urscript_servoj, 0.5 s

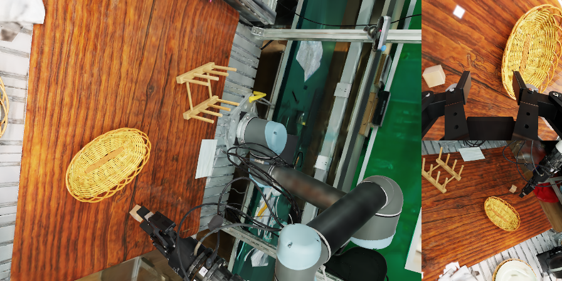R joints 20 -75 87 -104 -106 -13, 558 216 125, 13 -26 -96, 54 -79 29, 56. Camera 988 -68 578, -80 12 -58, -59 -20 78
servoj([0.3428, -1.3165, 1.5209, -1.8091, -1.8472, -0.2298])
rq_move(93)

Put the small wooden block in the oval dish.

servoj([0.3079, -1.3737, 1.7041, -1.9074, -1.6324, -0.3773])
rq_move(92)
